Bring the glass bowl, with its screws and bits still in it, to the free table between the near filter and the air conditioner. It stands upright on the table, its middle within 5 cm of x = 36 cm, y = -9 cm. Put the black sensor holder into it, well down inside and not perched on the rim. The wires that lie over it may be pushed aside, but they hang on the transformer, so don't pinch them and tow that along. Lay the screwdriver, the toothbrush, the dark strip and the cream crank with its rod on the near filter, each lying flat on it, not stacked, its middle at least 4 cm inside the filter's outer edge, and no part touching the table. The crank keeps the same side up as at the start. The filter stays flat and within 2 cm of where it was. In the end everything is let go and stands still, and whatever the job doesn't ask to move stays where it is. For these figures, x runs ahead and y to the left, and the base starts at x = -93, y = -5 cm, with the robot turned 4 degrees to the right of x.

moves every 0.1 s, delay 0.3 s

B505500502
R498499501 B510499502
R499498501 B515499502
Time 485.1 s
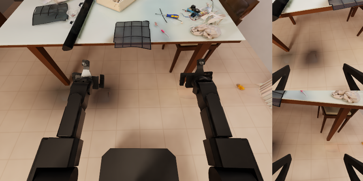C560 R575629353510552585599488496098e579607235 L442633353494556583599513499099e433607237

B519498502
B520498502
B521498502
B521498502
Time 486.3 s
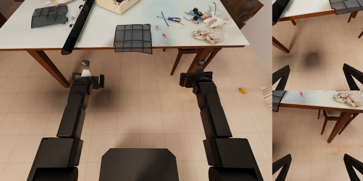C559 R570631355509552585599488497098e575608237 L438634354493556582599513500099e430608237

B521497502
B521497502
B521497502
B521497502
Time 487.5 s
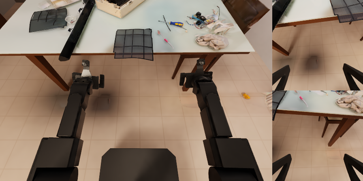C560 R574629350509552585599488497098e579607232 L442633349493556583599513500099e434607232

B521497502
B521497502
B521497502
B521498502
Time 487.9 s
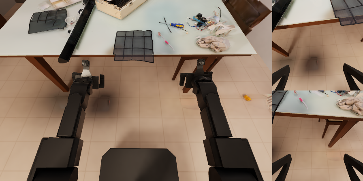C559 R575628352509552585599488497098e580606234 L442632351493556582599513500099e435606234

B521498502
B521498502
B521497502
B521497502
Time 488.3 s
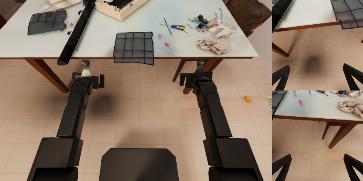C560 R573630354509552585599488497098e579608236 L441633353493556582599513500099e433608236

B521497502
B521497502
B521497502
B520497502
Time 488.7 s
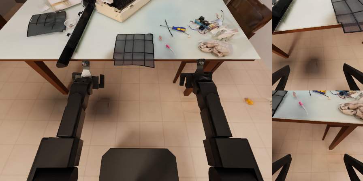C560 R578630357508552585599488498098e584607239 L445633355492556582599513501099e438607238

B520498502
B520498502
B521498502
B521497502
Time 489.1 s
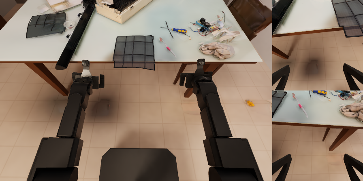C561 R574627350510552585599488496098e579605232 L442631350493556583599513500099e433605233

B521497502
B521497502
B521497502
B521497502
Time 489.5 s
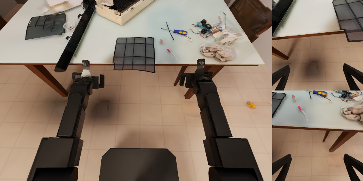C560 R575630354509552585599488497098e580607236 L442633353493556583599513500099e435607236

B521497502
B521497502
B520498502
B520498502
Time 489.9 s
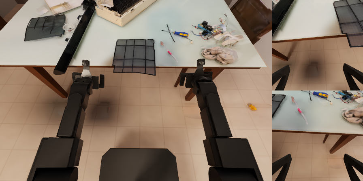C560 R572626352509552585599488497098e578604234 L440629350492556582599513500099e433603233

B520498502
B521497502
B521497502
B521497502
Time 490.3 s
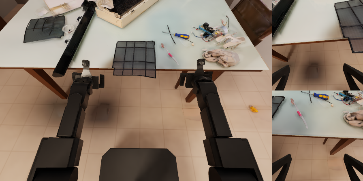C560 R569627352509552585599488497098e574604234 L436630350493556582599513500099e429604234

B521497502
B521497502
B521497502
B521497502
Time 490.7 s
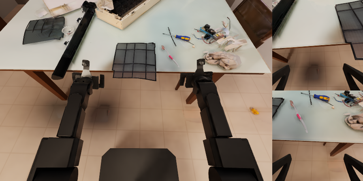C560 R575628354509552585599488497098e580606236 L442631352492556582599513501099e435606235

B521498502
B520498502
B520498502
B520497502
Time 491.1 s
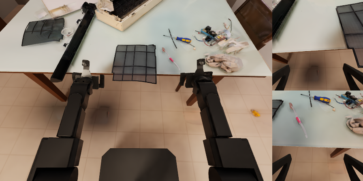C560 R575630353508552585599488498098e581607235 L443633351492556582599513501099e436607234

B521497502
B521497502
B521497502
B521497502
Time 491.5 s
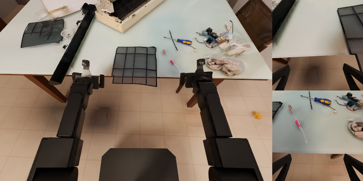C560 R572624350510552585599488496098e577602232 L440628350493556583599513499099e431602233

B521497502
B521498502
B521498502
B521498502
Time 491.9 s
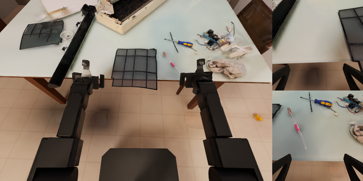C560 R573629352509552585599488497098e579606234 L441632351493556582599513500099e433606234

B521497502
B520497502
B520497502
B520497502
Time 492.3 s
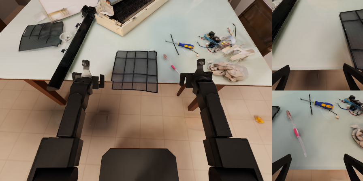C560 R573629353510552585599488496098e577607235 L440633353493556583599513500099e432607236

B520498502
B521498502
B521498502
B521497502
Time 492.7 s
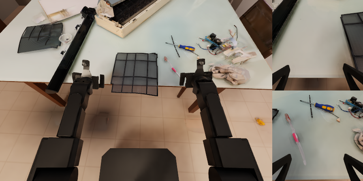C560 R572631350509552585599488497098e577608232 L439634349493556582599513500099e432608232

B521497502
B521497502
B521497502
B521497502
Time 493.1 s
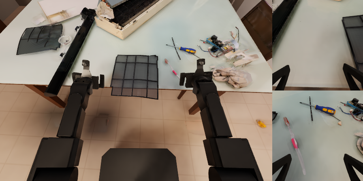C560 R575630351509552585599488497098e581607233 L443633350493556582599513500099e435607233

B521497502
B521498502
B520498502
B520498502
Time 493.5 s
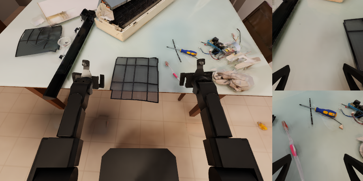C560 R575628353509552585599488497098e580606234 L442631352493556583599513500099e434606235

B520498502
B521497502
B521497502
B521497502
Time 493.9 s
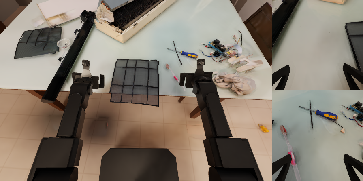C560 R575629352509552585599488497098e580607234 L442632351493556583599513500099e434607235

B521497502
B521497502
B521498502
B521498502
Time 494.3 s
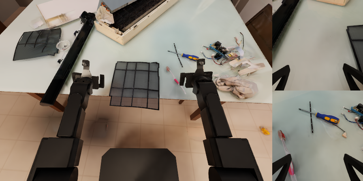C560 R572627351509552585599488497098e577604233 L439630350492556582599513501099e432604233

B521498502
B520498502
B520498502
B520497502
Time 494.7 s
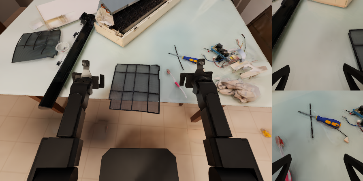C560 R573630352509552585599488497098e578608234 L441634351493556582599513500099e433608234

B521497502
B521497502
B521497502
B521498502
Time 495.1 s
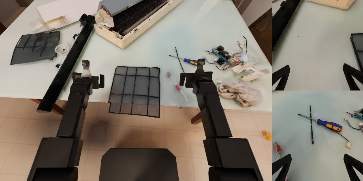C560 R573629353509552585599488497098e578607235 L440632351493556582599513500099e433607234

B521498502
B521498502
B521498502
B521498502
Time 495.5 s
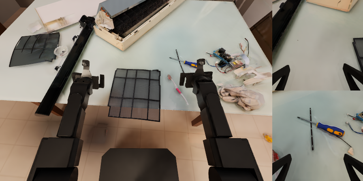C560 R577629350509552585599488497098e582606232 L444632349493556583599513500099e437606232

B521498502
B520498502
B520498502
B520498502
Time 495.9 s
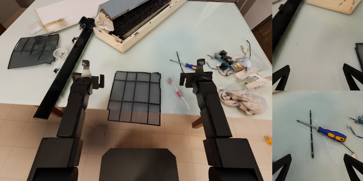C560 R572630355509552585599488497098e577607237 L440633354493556583599513500099e432607238

B521498502
B521498502
B521498502
B521498502
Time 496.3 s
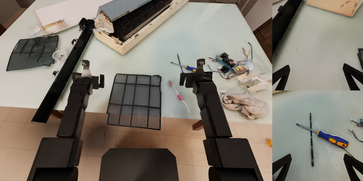C560 R575629353508552585599488498098e581607235 L442632350492556582599513501099e435606233

B521498502
B521498502
B521498502
B521498502
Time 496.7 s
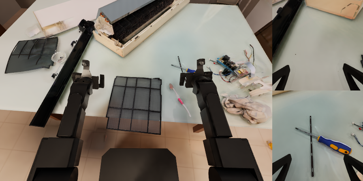C560 R573624352509552585599488497098e579601234 L441627350492556582599513501099e434601234

B521498502
B521498502
B521498502
B520498502
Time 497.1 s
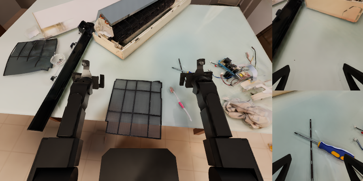C560 R574625352509552585599488497098e579602234 L442628351493556583599513500099e434602234

B520498502
B520499502
B521499502
B521499502
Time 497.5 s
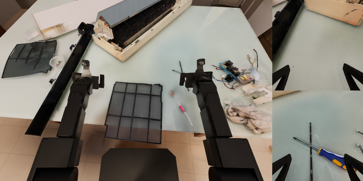C560 R571626354509552585599488497098e575603236 L438629353493556583599513500099e430603236

B521499502
B521498502
B521498502
B521498502
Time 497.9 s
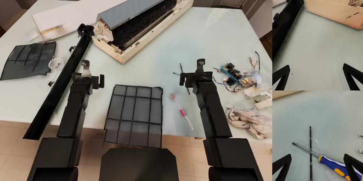C560 R573630354508552585599488498098e579607236 L440633352492556582599513501099e433607235

B521499502
B521499502
B521499502
B521499502
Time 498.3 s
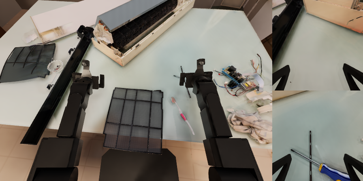C560 R571630351509552585599488497098e577608233 L439633349492556582599513501099e432607232

B521499502
B521499502
B521499502
B521498502
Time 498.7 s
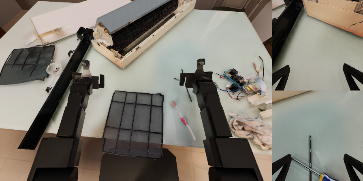C560 R574630354509552585599488497098e579607236 L441633352493556582599513500099e434607235

B521498502
B521498502
B516499502
B511500501
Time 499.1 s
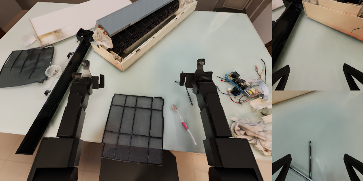C560 R572631353509552585599488497098e577609235 L439635352493556582599513500099e432609235

B506500501
hold
hold
hold
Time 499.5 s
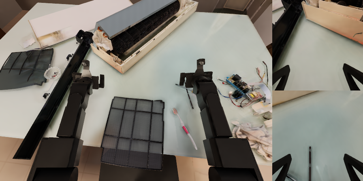C560 R574630351508552585599488498098e581608233 L442633349492556582599513501099e435607232

hold
R501499498497497499500 L494497500498504502500
R502497496494494497500 L488495500496507505500
R508492494493492495496 L473491501495510509492
R508490492491489494500 L469488503495513510492
R508490491490488494492 L468487504495514511491
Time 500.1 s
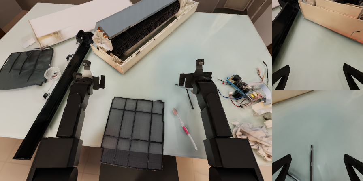C560 R574631350506557582599487502098e583607233 L442635347495560580599514495099e431606232

R509489492491488494494 L470490502493514510495
R508489494491488494493 L470494501492513510492
R507489496491488494500 L468496501492513511495
R507489498492488494493 L468497501492513510492
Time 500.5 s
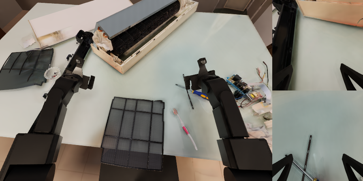C560 R577630344497570571596482522090e593603233 L432631347504567575593525473086e417599235

R508491497491489494495 L467497501492513510495
R508493495490489494493 L467497500492513510492
R508494495490488494495 L467497500492512510494
R510495495490488493493 L467497500492512510491
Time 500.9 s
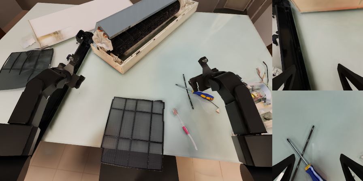C560 R579628340492581558589480541081e603598237 L422629347509575565581533451075e403590240

R512498494490489493495 L468496501492512510495
R511499494489489494493 L465497500492512511492
R510500493488489494495 L464497500492512511495
R511499496489489494493 L464497499491512511492
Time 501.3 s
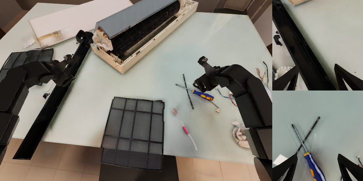C560 R581626336489589544578480559073e611592241 L412628346512583554564536432063e393579246

R511499496489489494495e521475520 L464496499491512511495
R511500495489490494493e522472522 L465496499492512510492
R513500495488489492495 L464496499492511510495
R513502492489489493493 L464496498491511511492
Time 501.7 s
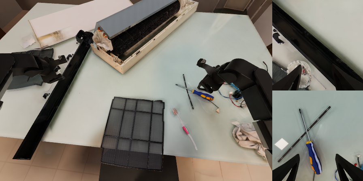C560 R583627332489596526565488575064e617586247 L402627346510590542542535416053e388567254

R512502490490490495495e516474516 L466495498492511511495
R512502492493495496500e518473511 L476496498495506506500
R517503497494496493500 L478499497495505506495
R508506498494494496500 L478501496494508508495
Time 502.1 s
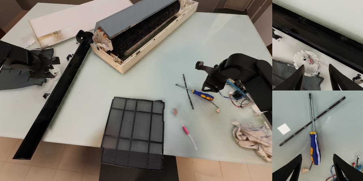C560 R585628327492599509550496586056e622577254 L392626346505595531520530407042e385557262

R502508498494495498500e505483516 L480498499495506507500
R501508500497499499500e506482514 L484500500497502504500
R508505502499499497500 L487505498
R510506501 L490508498
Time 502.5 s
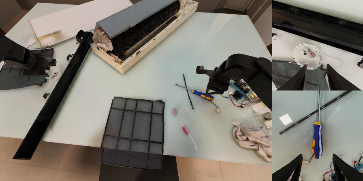C560 R587630325497600501544501590056e626571257 L387626346501597525507525403037e385551267

R506508502 L493507500
R503508502e504489507 L495506502
R502508501e504487508 L497507503499501501500
R508503500 L501506504
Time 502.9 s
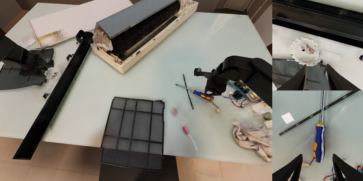C560 R589632325498600500543501590056e627567260 L383628345499597523508523403037e385549269

R508500503 L503504503
R506499503 L504501503
R504499503 L502500502
R504498503 L502500503
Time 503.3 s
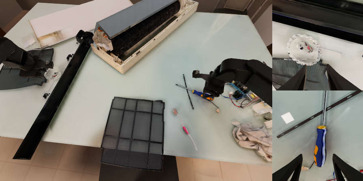C560 R588635324498600499543501590056e627566262 L381630346499597522507522403037e386549270

R504498503 L502500503
R503498502 L502501502
R503499501 L502501501
hold
hold
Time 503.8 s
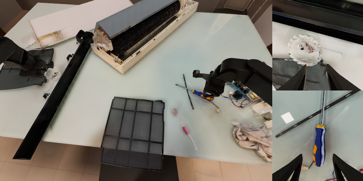C560 R589635325499600500543501590056e627565262 L382630346499597523507523403037e386549271

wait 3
R500508501500503500500 L503509498
R500515502500505500500 L504517497
R499517500500504500500 L505519494
R493518497 L502520492
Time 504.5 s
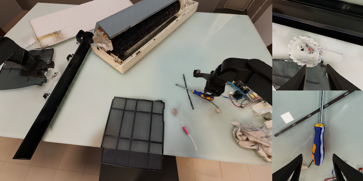C560 R590635326499600500545500589056e627565262 L382630347499597524506524403037e387549271

R492516496 L499516495
R495515495e496501505 L498515495
R495515494e497501505 L500514495
R498511493 L499510495
